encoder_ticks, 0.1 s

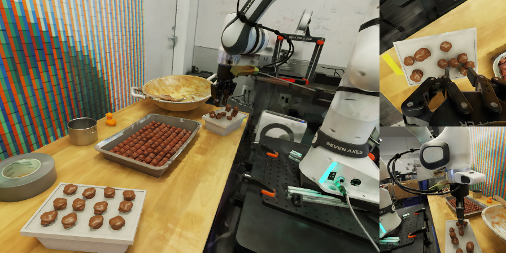R joints -12 3 -12 -148 1 151 0, 407 -183 124, 0 0 -100, 42 91 0, 37. Camera 194 665 417, 34 -83 -44, -90 -42 11
1910,2085,1914,368,2062,3767,2048,37

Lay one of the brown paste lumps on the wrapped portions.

1852,2117,1880,423,2090,3742,1887,37
